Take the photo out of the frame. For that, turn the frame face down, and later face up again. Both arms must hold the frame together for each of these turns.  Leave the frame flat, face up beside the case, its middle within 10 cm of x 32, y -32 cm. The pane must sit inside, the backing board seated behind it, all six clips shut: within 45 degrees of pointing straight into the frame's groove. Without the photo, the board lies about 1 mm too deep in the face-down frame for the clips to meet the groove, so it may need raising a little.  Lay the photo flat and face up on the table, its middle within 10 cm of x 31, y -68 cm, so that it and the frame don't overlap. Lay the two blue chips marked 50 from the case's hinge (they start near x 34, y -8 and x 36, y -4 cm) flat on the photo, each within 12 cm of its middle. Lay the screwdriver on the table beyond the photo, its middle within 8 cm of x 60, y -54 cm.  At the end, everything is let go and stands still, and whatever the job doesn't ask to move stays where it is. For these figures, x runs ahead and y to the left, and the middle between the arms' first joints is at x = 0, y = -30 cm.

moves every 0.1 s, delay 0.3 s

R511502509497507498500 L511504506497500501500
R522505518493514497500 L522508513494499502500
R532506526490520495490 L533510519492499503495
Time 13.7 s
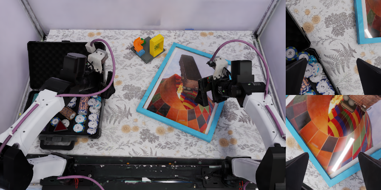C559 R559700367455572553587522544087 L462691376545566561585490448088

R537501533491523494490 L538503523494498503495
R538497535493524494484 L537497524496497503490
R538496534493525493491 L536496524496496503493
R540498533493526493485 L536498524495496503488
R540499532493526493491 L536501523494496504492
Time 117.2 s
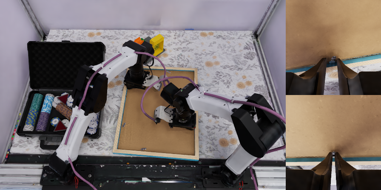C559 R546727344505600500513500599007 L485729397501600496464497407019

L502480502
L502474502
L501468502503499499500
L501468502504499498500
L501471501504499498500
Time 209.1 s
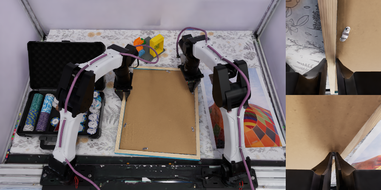C559 R554727391503600499597497526007 L477730382501600496599498489015

R503502500 L497504501502499503490
R503502500 L497504501502499503490
R503502500 L497504501502499503490
R503502500 L497504501502499503490
R501505499500500503493 L499496501501498505490
R500507499500500506493 L501487501500498506490
R500508498500500509493 L501481502501498508490
R499508499501499510493 L501477501501498510490
R497505500503498510493 L501475498502498511490
R497503501504497510493 L501474497502497512490
R496503501503496508493 L500477496502497510490
R497503501503496508493 L500476495502496509490
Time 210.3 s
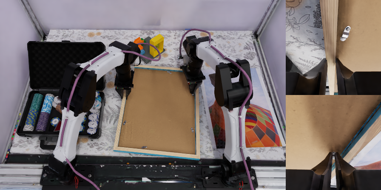C559 R555729390495600497598505522007 L477727384496600495599503487015

R496503501503496507493 L501476494502496508490
R497503501503496507493 L502475496502496508490
R496503501503496506493 L501478496502496507490
R496502501503496505493 L501479496502496506490
R496502501503496505493 L502479495502496506490
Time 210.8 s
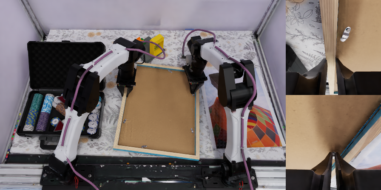C559 R555729390488599498597512521007 L478723384489599497599511487015

R496502501503496505493 L502477495502496506490
R496501501503496506493 L503476495503496507490
R496501501503496505493 L502478495503496505490
R496502501503496504493 L502479495503496504490
R496502501504496503493 L502482496503496503490
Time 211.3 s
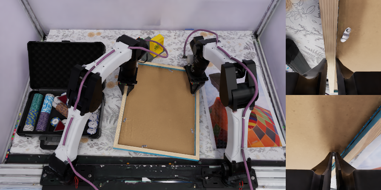C559 R555729390484599498597516521007 L478720384484599496598515487015

R496502501504496502493 L502482496503497503490
R496502501503496502493 L502482496503497503490
R496502501503496502493 L502483496503497503490
R496502501503496502493 L501484496503497503490
R496502501503496501493 L501486496503497502490
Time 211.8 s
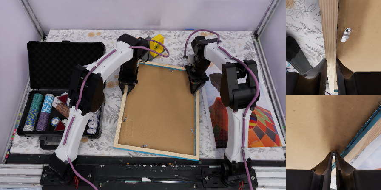C559 R555729390482598498596518521007 L478719384483598496598517487015

R495502501503496501493 L500490497502497500490
R495502501503496501493 L499491498
R494502501503496501493 L499492498
R494502501503496501493 L499492499
R494502501503496500493 L499492499
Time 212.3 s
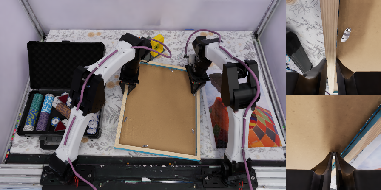C559 R555729390481598498596519521007 L479718383479598498597520489015

R495503501503496500493 L499493499
R495503502503496500493 L499493500
R495503502503496501493 L499495500
R495503502503496500493 L498498500
R495503502503496500493
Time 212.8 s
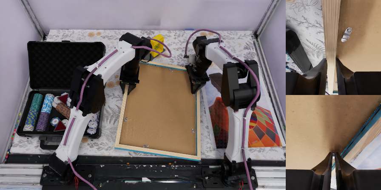C559 R555729390481598498596519521007 L479716383480598498598520490015

R495503502503496500493
R496503502503496500493
R496503502503496500493
R496503502503496500493
R496503502503497500493
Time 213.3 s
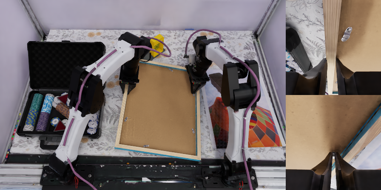C559 R555729390480598498596520521007 L479715383480598499598519491015

R496503502503497500493
R496503502503497500493
R501499501503498499493
R506496500503499498493
R505495500504491498493
R503494499506483498493
R502494499507477498493
R502494499508472498493
R502494499508470498493
R503493499509468498493
R503493499509468498493
R503493499509468498493
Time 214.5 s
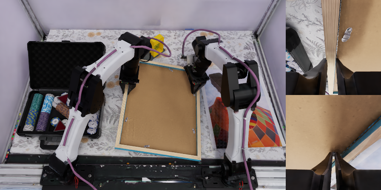C559 R555729390480598498591520535007 L479715383481598499598519490015

R502494498508468497493
R502494498508468497493
R503495499507472497493
R504497499507475497493
R504498499506478497493 L499500502
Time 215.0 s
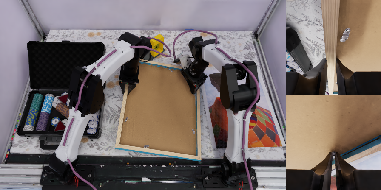C559 R554729390480598498577517562007 L479715383481598498598519490015

R503500499506479497493
R503501500505481497493
R503502500505481497493
R503504500505480497493
R502506500505481497493
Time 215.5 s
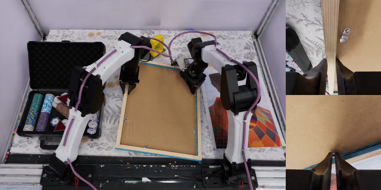C559 R554729389479598499566515574008 L480715382481598498598518490015

R501505500506478497493
R501504499507475497493
R500504499507471497493
R500504499507469497493
R501504499506476497493
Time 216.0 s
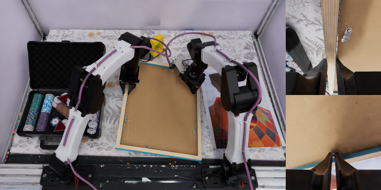C559 R555728389480598499553512584007 L480715382481598498598518490015

R501504500504483498493
R501504500503489498493
R501504500502492498493
R500504500502493498493 L499502501
R501504500502494498493 L499502501
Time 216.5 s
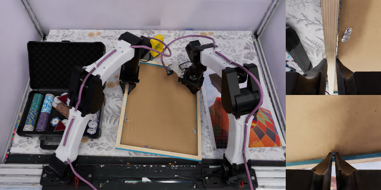C559 R554728389480598500532507594007 L480715382482598498598518490015

R501504500502495498493 L499502501
R501504500502495498493 L499502501
R501504500502495498493 L499502501
R501504500502495498493 L499502501
R501504500502495498493
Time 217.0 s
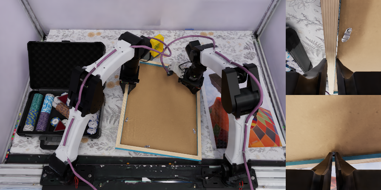C559 R554728389480598499531507595007 L480715383481598498598518490015

R501504500502495498493 L499502501
R501504500502495498493
R500499500501498494493 L498511501500499497490
R500494499499500489493 L497519502499498492490
R500491499499500484493 L495529501498498488490
R500487499499501482493 L496530501499498484490
R500484499500500484493 L499522500500498483490
R501482499501501485493 L500515501501499485490
R502482498501501487493 L502512503501500486490
R502482498501502487493 L502511504501500487490
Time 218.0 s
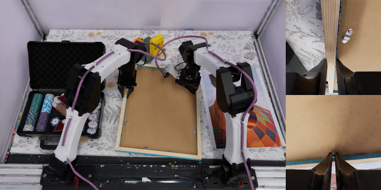C559 R553729389494600498530504595007 L477726382491599494599509492015

R503484497501501490493 L502507502501500489523
R503486497501501492493 L503504501501500491523
R504487497500501494493 L504502500501500493521
R504488497500500495493 L511502498501502492500
R504488497500500495493 L513502496500503493500
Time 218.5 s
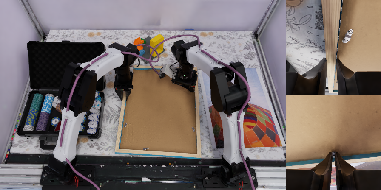C559 R553727390504600498531501595007 L475730383498600494600502494035

R503487497501500496493 L513503496500503493500
R504488497501500496493 L513502496500503493500
R503489497 L511501496499502494500
R503490498 L509501497499501495500
R501490499 L507490497498501496500
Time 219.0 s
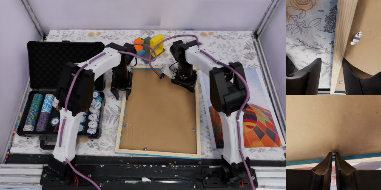C559 R553727390507600498531500595007 L474730384499600496600500493037

R500491501 L505478496
R499492502 L502470496
R498493503 L501462497
R498493503 L500466481
R497494503 L498473465
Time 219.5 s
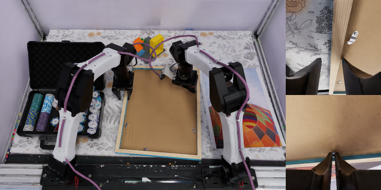C559 R554726388510599496532501595007 L477729384505600496600495493037

R497494503 L498480456498505502500
R497495503 L500486458498509502500
R497495504502500502493 L501491470500515502500
R496497504502500502493 L500495479501520501500
R496498504502500503493 L499496483502525501500
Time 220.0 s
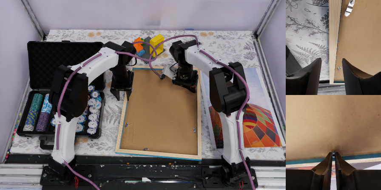C559 R555725388511599496532500595007 L477721375505600496599494488037

R496499504502500503493 L498495485502527501500
R496500504502500503493 L498493485502529501500
R496500503 L498493485503529501500
R496501503 L497494484503529501500
R496502502 L497494484503529501500
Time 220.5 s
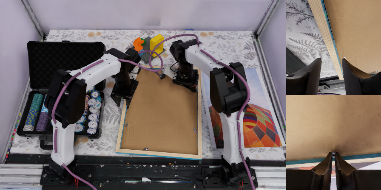C559 R555724388511599497532500595007 L478721368505600496592494462037

R497502502 L497494485503529501500
R498502502 L498495486503530502500
R498502501 L498497486503530502500
R499502500 L498498486503530502500
L498499487503529502500
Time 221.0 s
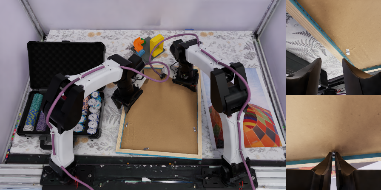C559 R554724389510599498532499595007 L478720363505600497574494433037

L499499488503529502500
R501501498 L501500489504529501500
R501501498 L501501489504529501500
R501501498 L501501490503528502500
R501501498 L501500493503525502500
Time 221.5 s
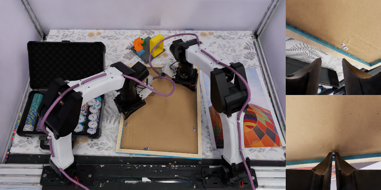C559 R554724389509600499532498595007 L479721357505600497546495411037

R501501498 L501500495503521502500
R501501498 L499501494503520502500
R501501498 L499500493503519502500
R501501498 L500500493503520502500
R501501498 L499499495502514502500
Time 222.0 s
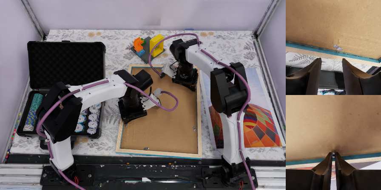C559 R554724389509600499532498595007 L481723354506600498519497402037

L498498498501509502500
L496497499501504502500
L496496499501502502500
L496496499
L496496499
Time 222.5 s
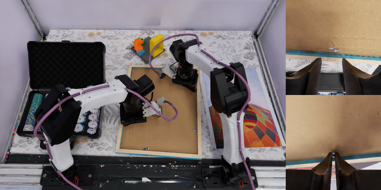C559 R554724389509600498532499595007 L482724352506600499503499400037

L496497498
L496498498
L497498497
L498498497
L498499498
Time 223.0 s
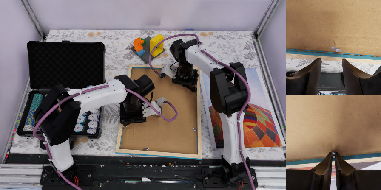C559 R554724389509600498532499595007 L482724353506600501502501400037

hold
hold
hold
hold
hold
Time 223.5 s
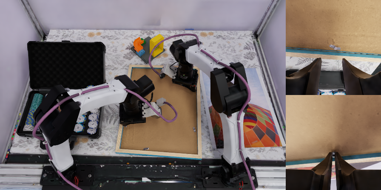C559 R554724389509600498532499595007 L481723352505600500502500400037

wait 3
L504504498499501499500
L506508495
L506509495
L506513494
L504516496
L503519497
L502519496
L503520497
L502521496497500501500
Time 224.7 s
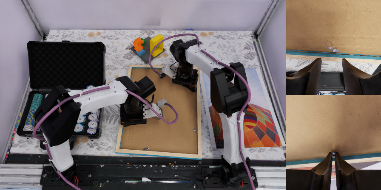C559 R554724389509600498532499595007 L482724351505600501500501400037

L502522496497500501500
L502521495497500501500
L501519495497500501500
L501516495497500501500
L501515495497499501500
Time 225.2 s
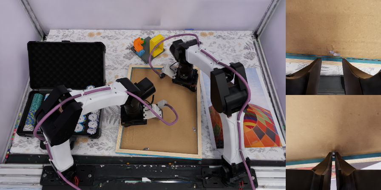C559 R554724389509600498532499595007 L482726352506600501500501400037

L501515495496499501500
L500515495496499501500
L500514495497500501500
L500509496
L501504497
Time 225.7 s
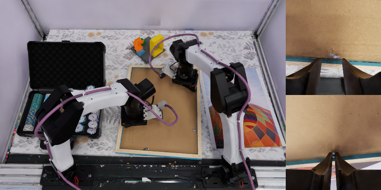C559 R554724389509600498532499595007 L482728352506600500500500400037

L501503497
L501503497
L501503497
L501503497
L501503497
L501503497
L501503498
L501503498
L501503497
L499501498499491500495
L498499499499483501495
L499499500499476501495
L499499502499473501500
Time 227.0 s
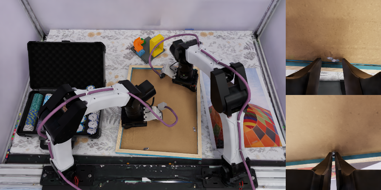C559 R554724389509600498532499595007 L482730351505600499501499400036

L500499504498471501500
L501499505498470500500
L501499506498469500495
L500499507498469500495
L499499508498469501493
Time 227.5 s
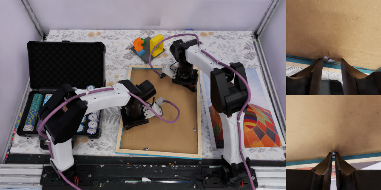C559 R554724389509600498532499595007 L482730350504600500523499403031

L498499509498469501495
L498499509498469501493
L497499509498469501495
L496499509498470501494
L496499509498470501500
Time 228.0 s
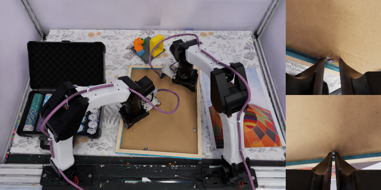C559 R554724389509600498532499595007 L482730351505600499555497417024

L495499510498470501494
L495499511499470502495
L494500511499470502494
L494500512500470502500
L495501511501477502486
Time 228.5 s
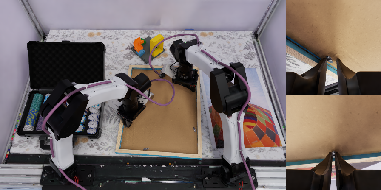C559 R554724389509600498532499595007 L482730351505600497577494437016

L495503511501485502488
L497502509502491501493
L497502509502494501493
L497502509502495501493
L497502509502496501493
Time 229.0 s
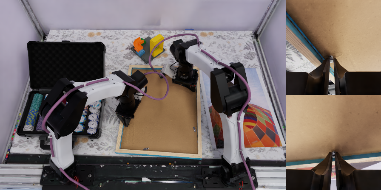C559 R554724389509600498532499595007 L481730352505600496591494458007

L497502509502496501493
L497502509502497501493
L498502509502498501493
L498502508
L498502508
